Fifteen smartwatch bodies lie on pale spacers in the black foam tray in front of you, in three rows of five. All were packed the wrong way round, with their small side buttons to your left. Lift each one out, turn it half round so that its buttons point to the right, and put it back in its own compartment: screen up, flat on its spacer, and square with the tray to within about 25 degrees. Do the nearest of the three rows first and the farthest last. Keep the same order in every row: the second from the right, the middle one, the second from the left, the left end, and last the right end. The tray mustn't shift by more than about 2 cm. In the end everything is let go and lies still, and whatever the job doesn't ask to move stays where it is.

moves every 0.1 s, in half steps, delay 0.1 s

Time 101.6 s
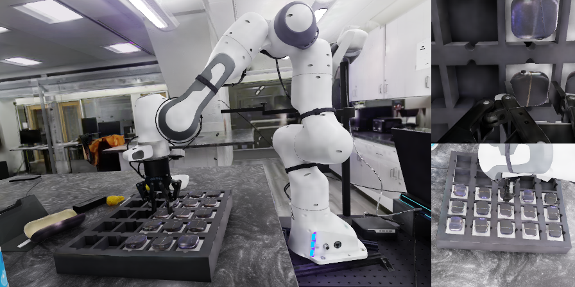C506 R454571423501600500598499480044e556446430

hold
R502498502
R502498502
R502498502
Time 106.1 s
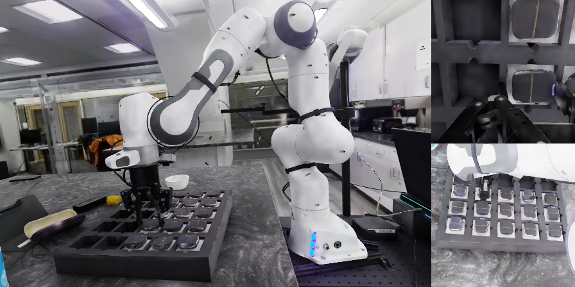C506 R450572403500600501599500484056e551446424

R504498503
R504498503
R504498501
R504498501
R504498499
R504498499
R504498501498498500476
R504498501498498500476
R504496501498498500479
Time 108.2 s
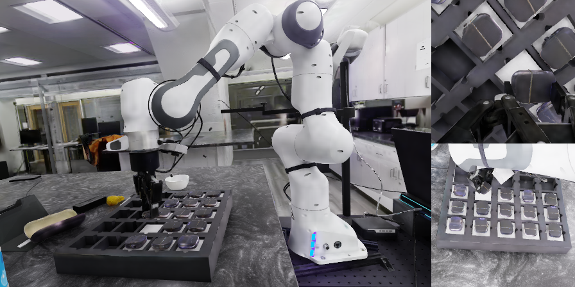C506 R451563402500600498556498417044e557445427

R495502505506610499490
R495502505506620499490
R495504507506598499490
R495504507506610499490
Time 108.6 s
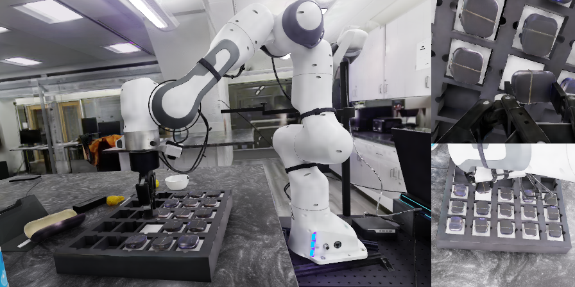C506 R451563402500600498503498400044e557445427

R495504507504620499490
R495504507504600499490
R495504507505610497490
R495504507505626497490
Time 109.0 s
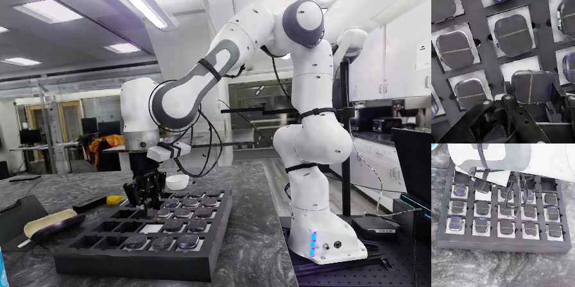C506 R451562402500600498451498413044e557445426

R495504505505638497490
R495504505507608497490
R495504505507614497490
R495504505507628497490
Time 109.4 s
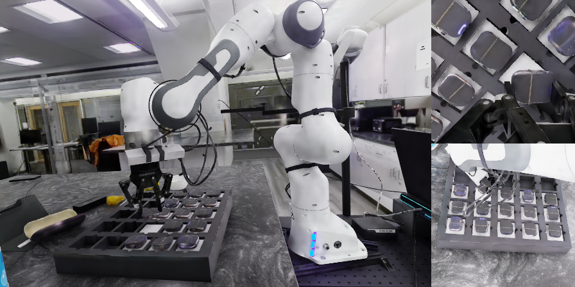C506 R451563402499600497410498456044e557445426

R495518507505616497490
R495528507505590497490
R495534507505562497490
R495538505505536497490
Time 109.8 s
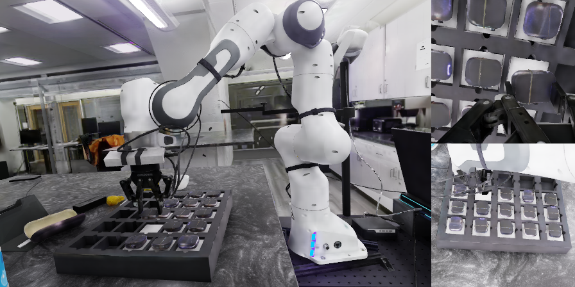C506 R451563403500600498400500506044e557445426

R493540503504520499490
R490538500504512501490
R490536500504508501490
R490536500504506501490
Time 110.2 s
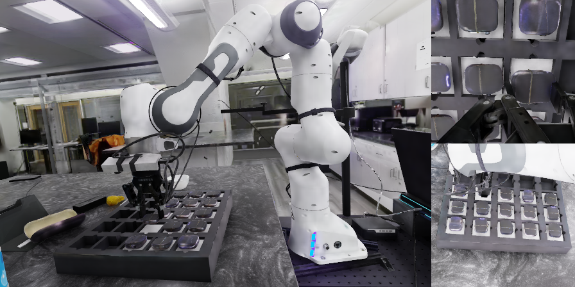C506 R452567403501600499401501517044e555446425

R490534500
R490530500
R490524500
R490518500
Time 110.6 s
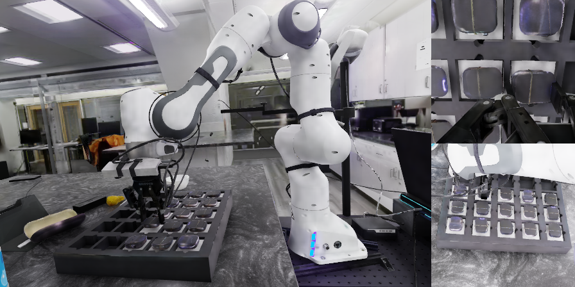C506 R452569403501600499402501517044e554446425

R490516500
R490514500
R492514501
R494510501
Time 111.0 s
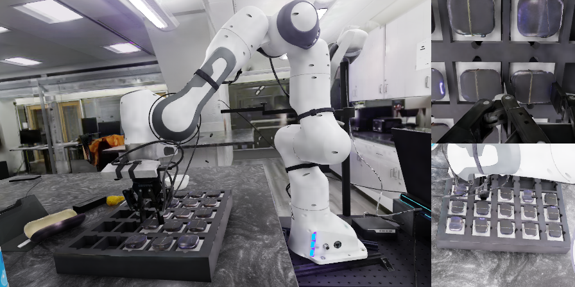C506 R451570403501600499402501519044e553446424

R496506501
R496500501
R496498501
R496498501
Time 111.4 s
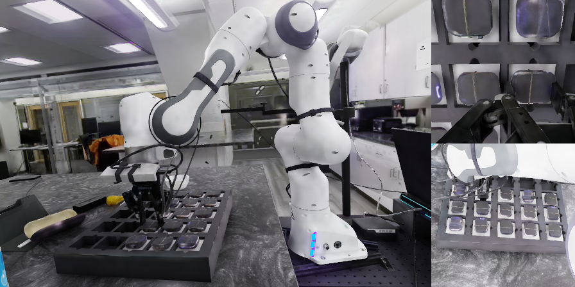C506 R451572403500600500402500519044e552446424

R496498501
hold
hold
hold
hold
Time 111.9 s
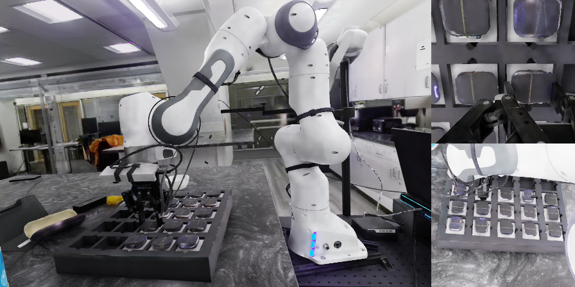C506 R450571403500600500402500519044e551446424

hold
hold
R502498500500500500514
R502496500500500500512
R502478500500500500512
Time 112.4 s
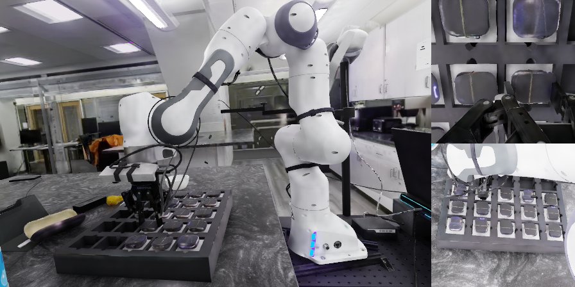C506 R450571403500600500402500519048e551446424

R502462500
R499454478
R499452455
R497462429
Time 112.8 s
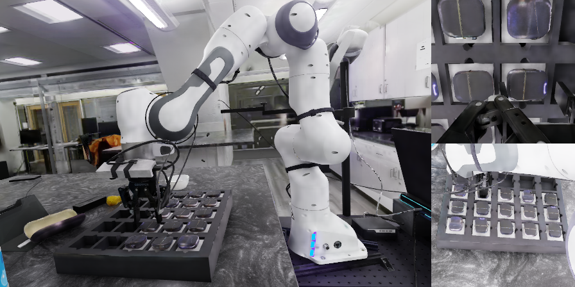C506 R448568402499600500402499519056e552446424

R497474415500502498500
R496486417
R495502426
R493514440
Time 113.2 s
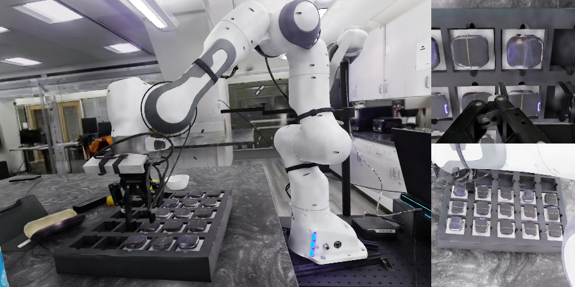C506 R447564392498600500402498519056e551446422

R495518451
R497516463
R498518473498504498500
R501518480
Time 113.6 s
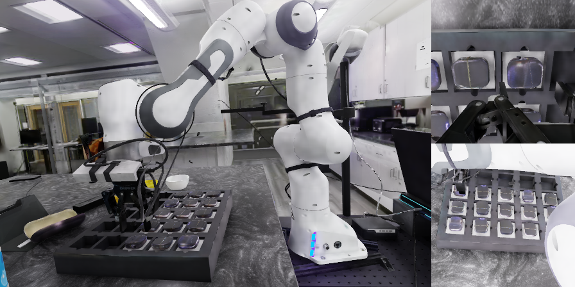C506 R446566386499600501402499520056e548447420

R501520482
R501520482
R501522482
R503522482
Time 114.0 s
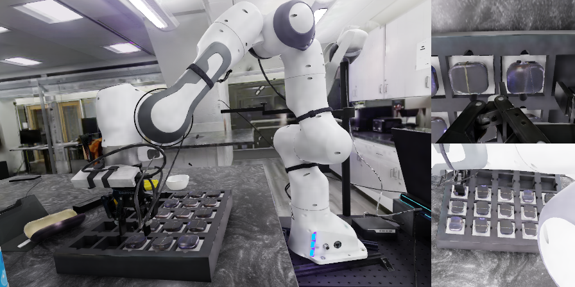C506 R446568386500600502402500521056e546448419

R504518484
R504512484
R506508485
R506504485
